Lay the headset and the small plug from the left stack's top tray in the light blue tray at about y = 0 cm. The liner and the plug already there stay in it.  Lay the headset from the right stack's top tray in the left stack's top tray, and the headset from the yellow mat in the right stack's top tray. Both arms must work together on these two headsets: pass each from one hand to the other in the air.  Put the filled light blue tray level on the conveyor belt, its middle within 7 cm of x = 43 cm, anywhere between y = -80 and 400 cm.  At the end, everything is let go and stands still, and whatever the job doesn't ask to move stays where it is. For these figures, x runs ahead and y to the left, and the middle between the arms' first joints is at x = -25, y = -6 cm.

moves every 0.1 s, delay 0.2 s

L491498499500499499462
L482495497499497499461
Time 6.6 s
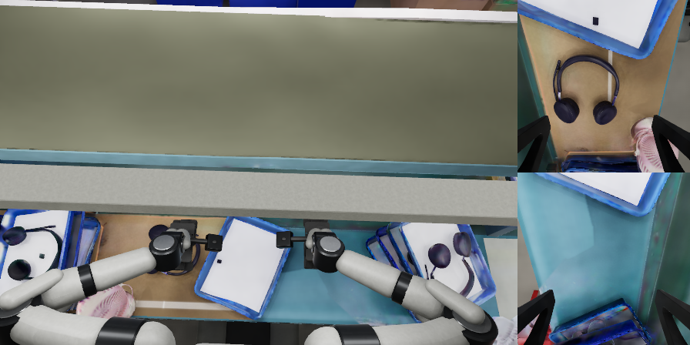C565 R544769314501600504502496600089e597682257 L454769312500600500498500400089e397681260

L458490495500493498474
L444487491500491497494
L428485489500489498500e503456447
L425485489499488498500e508462452
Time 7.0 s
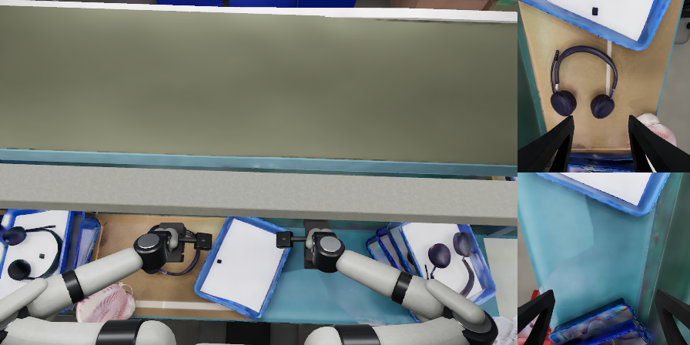C565 R544769314501600504502496600089e597682257 L442766311505600500504500400048e396674250

L425482492500488498500
L427482494501489497500
L428487488499489496500
L427489488499488497500
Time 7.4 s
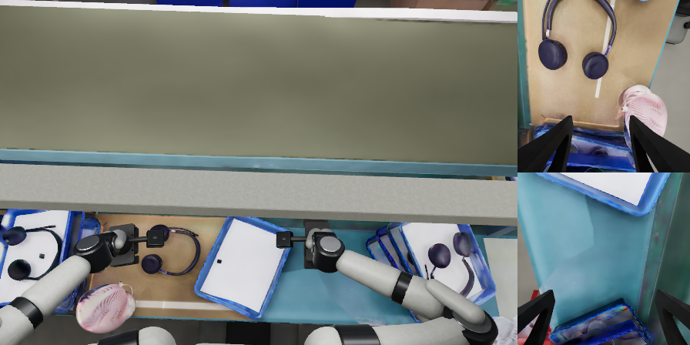C565 R544769314501600504502496600089e597682257 L414761307509600500518498402049e397662235

L429492488499489496500
L431496486498489496500
L430498486498489496500
L432499488498490495500
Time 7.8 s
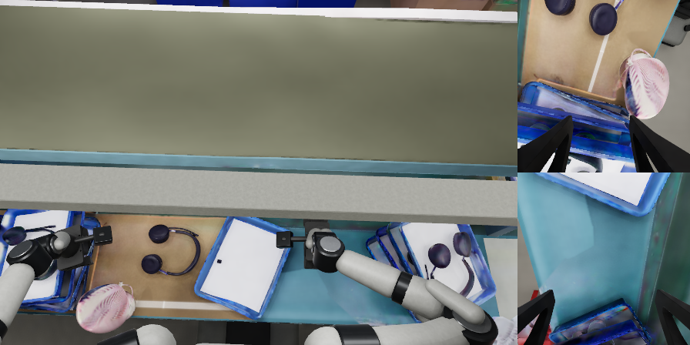C565 R544769314501600504502496600089e597682257 L384757304514599501533497406049e398659231

L439501489498491496500
L450504492499492496500
L469505494499495496500
L480504496499497497500
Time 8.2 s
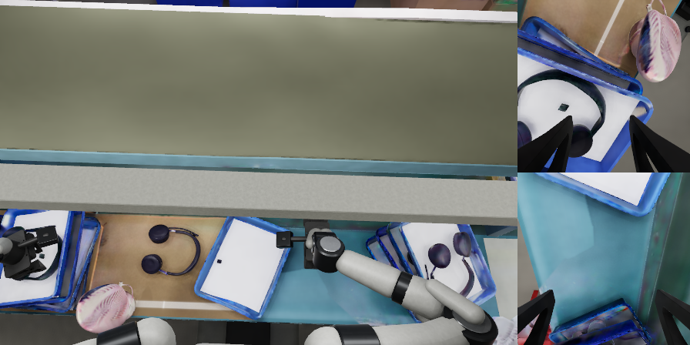C565 R544769314501600504502496600089e597682257 L357756300518598503546494412049e397662235

L495503499
L501502501
L503501500
L503501500
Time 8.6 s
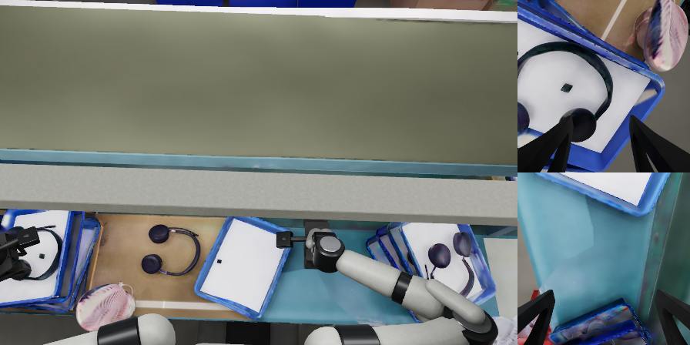C565 R544769314501600504502496600089e597682257 L351757299519598503549493413049e395665239

L503501500
L503501500
L502501500
L502501501
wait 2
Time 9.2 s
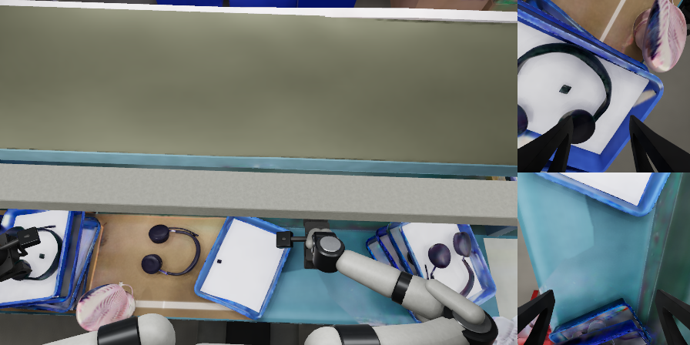C565 R544769314501600504502496600089e597682257 L352757299520598503549492413049e395665239

hold
hold
L499507498501500498487
L498514495501499496487
L496529489503498492492
